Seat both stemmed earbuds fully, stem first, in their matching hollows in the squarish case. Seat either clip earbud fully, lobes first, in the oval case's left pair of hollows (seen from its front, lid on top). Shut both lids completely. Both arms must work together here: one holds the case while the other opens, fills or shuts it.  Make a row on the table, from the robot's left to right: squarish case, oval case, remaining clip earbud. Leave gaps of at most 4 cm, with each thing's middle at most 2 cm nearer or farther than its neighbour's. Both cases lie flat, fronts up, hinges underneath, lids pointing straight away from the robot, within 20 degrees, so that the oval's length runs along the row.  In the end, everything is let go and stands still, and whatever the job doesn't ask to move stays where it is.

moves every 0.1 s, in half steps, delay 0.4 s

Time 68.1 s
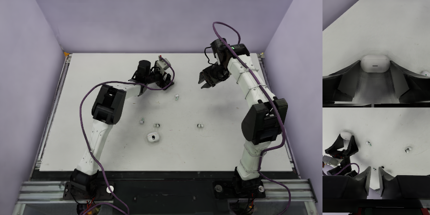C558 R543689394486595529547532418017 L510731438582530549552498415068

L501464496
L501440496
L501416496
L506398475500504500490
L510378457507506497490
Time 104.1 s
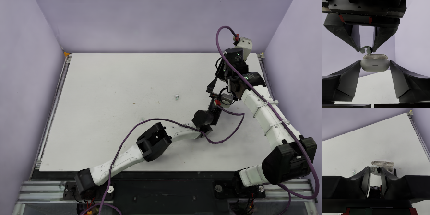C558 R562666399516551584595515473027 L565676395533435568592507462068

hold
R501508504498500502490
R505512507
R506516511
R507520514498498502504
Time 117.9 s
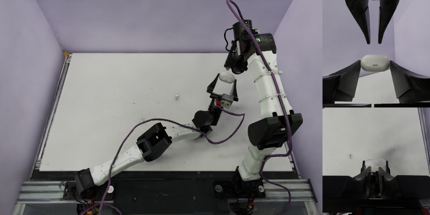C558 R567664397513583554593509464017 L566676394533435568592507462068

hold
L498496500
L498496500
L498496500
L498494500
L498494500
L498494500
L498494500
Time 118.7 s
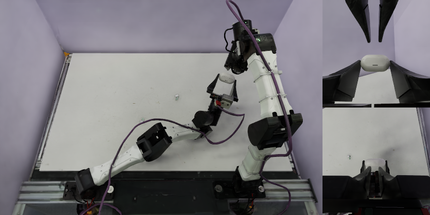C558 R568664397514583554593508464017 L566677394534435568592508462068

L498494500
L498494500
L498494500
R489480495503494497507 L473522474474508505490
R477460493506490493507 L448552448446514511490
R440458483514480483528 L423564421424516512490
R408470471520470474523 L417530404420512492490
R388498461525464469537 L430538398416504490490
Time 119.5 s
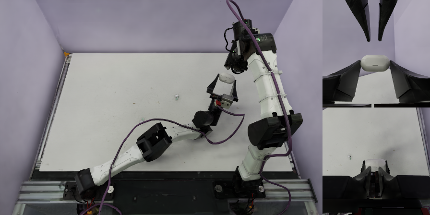C558 R568664398514583555593509464018 L566677394534436569592508462068

R386498460537462471522 L436590402408496500490
R396494469551466481529 L432636411407480512490
R402494478559468491515 L423660415409466521490
R401506486566468500510 L413664413425452524490
R397514492568466509500 L401662410439442527490
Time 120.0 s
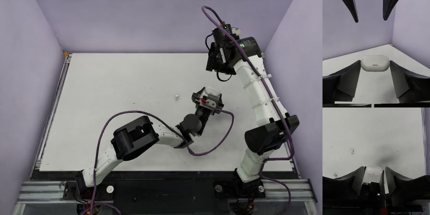C558 R551663392512579560598499481059 L550684381543474586589498455068

R427496506555476510500 L387656407461436530490
R455470519543488511500 L377646409477430532490
R481448531532498513500 L403598439492446525490
R495456521525502510500 L433562469502462519490
R502472511515502505500 L451544491505476515490
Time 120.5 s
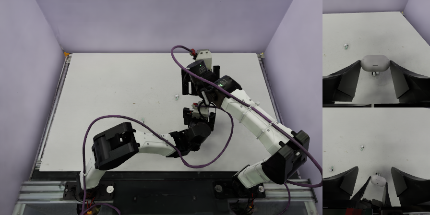C558 R530674381498560580599493508080 L536706363524522594597488478068

R505478505511502505500 L465532502507482514490
R506486501508500502500 L479526503508488512490
R504492499 L485524503508490512490
L487524503508492512490
R502504500 L487522501506494511490
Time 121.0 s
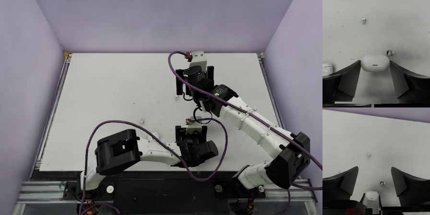C558 R526669385494551586600497509080 L527715354505530595600492497068

R500508500 L490514500504496509490
R500508500 L496502499
R500506500 L500496500
R500504500 L502496500
R500504500
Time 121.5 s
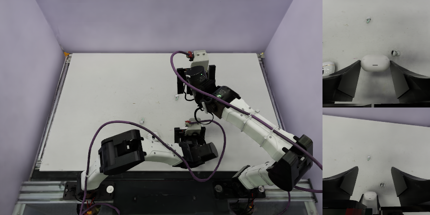C558 R527667385494547588600497509080 L525719354500528596600497501068

R500504500
hold
R500504500
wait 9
L502510521
L498520545
L499530559
L491540568
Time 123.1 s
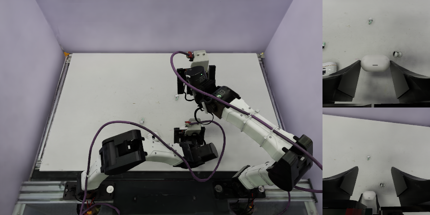C558 R527667385494548588600497509080 L524718355498526596600497503068

L492542554497502505490
L497544532497504505490
L502544517497506503490
L502546511496506501490
L496542509495504503490
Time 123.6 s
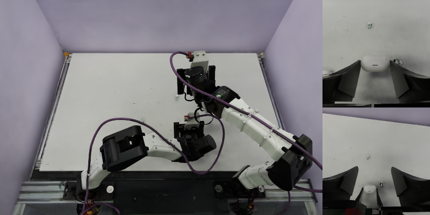C558 R527668385494548587600496509080 L524719363497525597600496504068

L492538507
L492534507
L493538503
L491536502
L489538502
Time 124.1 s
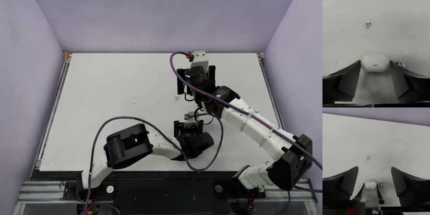C558 R527668385494548587600496509080 L525724366499525597600497502068

L489538502
L491532502
L491530502
L489526502
L491522502
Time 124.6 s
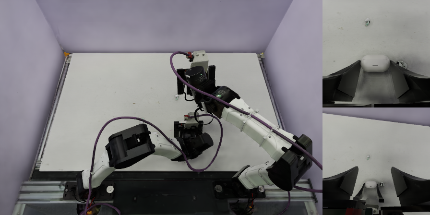C558 R527668385494548587600496509080 L525726366499525597600496502068

L489522502
L491522502
L493516503
L498508502
hold
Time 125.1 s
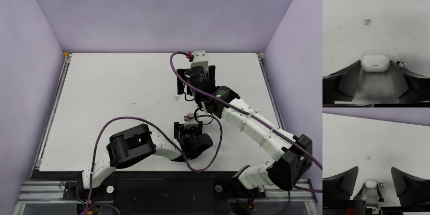C558 R527668385494548587600497509080 L525728366499526597600496502068

hold
hold
L500500498500500500514
L500500498500500500514
L500500498500500500513
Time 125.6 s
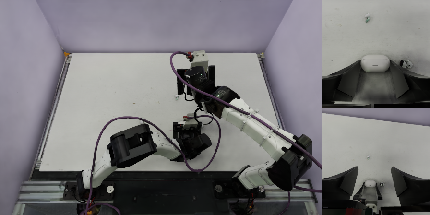C558 R527668385494548587600497509080 L524730367499527596600497502068

hold
hold
hold
hold
hold
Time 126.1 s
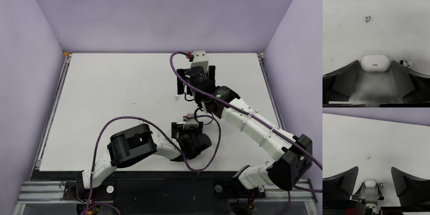C558 R527668385494548587600497509080 L524730367499527596600497501080

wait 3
L504494493
L507488485
L508472473
L512454464
L515428460
L513408460
L511388468504498493500
L508374475507494489500
L490388500506496475494
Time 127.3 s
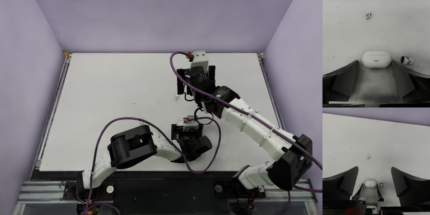C558 R527668385494548587600497509080 L524731364499528596600500501080

L469408522503500460494
L444440557498508442483
L441462589495516429487
R512508484498496502500 L467474620493528441478
R524516466494492501500 L498476631491542457486
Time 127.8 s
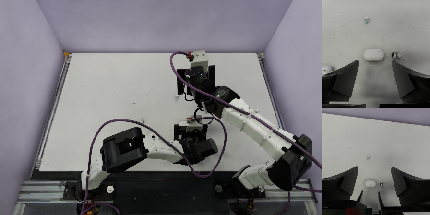C558 R527668385494548587600497509080 L525719358501530595600497499077

R541534433486486499500 L536468631484556488484
R553552401482482498500 L550470626476564515493
R539572380483482494500 L559476620465566537495
R516588370485482493500 L557488611454564551500
R493602374493488492500 L536522578451556557500
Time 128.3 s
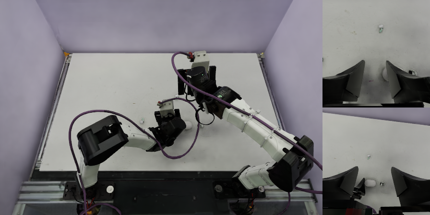C558 R529669382492549587599498511080 L507721379515538591596474495048

R476610376499492494500 L516552547449548556500
R480608385511504498500 L497582505457536546500
R486598398520514504500 L492590488468526532500
R489590410532520513500 L490562479482518518500
R493586419541526519500 L500522492492512507500
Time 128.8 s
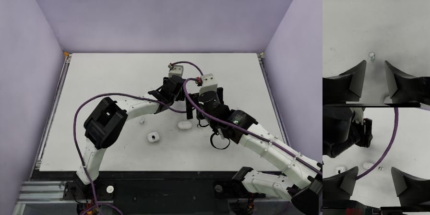C558 R531680361482555582597498523080 L516714405529555579596487474044

R506554454534528520500 L506492501500508498500
R515520489527528518500 L507486506503506497500
R521494517519526516500 L507484508503504497500
R523492517516520512500 L505486507
R522496513513514505500 L505486507
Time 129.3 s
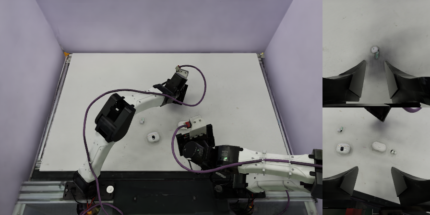C558 R524701337477549584595494530080 L515728403525572564593499464044

R522500511510510502500 L505484507
R519502508509508498500 L505484507
R513502505504504499500 L505486507
R505500503 L505486507
R504502501 L505486505
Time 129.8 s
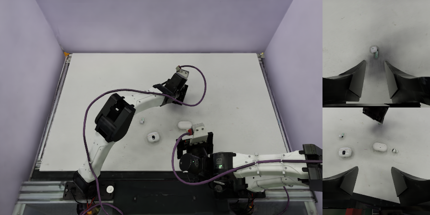C558 R524701337481540590598500521080 L515728403527573563593499462044

L505486505
L505486505
L503488505
L503488503
L503488503
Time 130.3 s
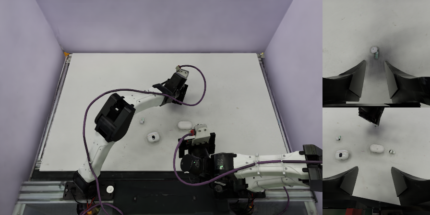C558 R526701338484538591598499518080 L515728403527572563592499462044

L503490503
L502490502
R500504498 L502490502
R498504498 L502492502
L502492502
L502492502
L500494500
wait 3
L498506500
